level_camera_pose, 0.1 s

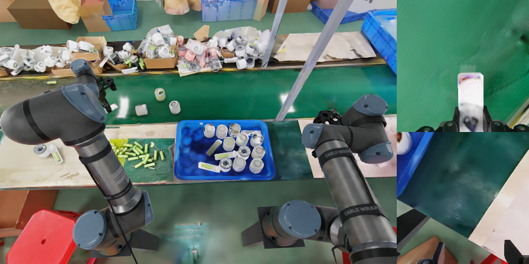R 493 802 380, 0 100 0, 84 0 55, 71. L -525 929 712, 1 100 0, 64 0 -77, 28. Camera 975, -2 86 51, 100 2 0
R623701345500600500584500555071 L369732428501600500564500423028

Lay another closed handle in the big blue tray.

R623701345500600500584500554071 L369725428501600500564500423010
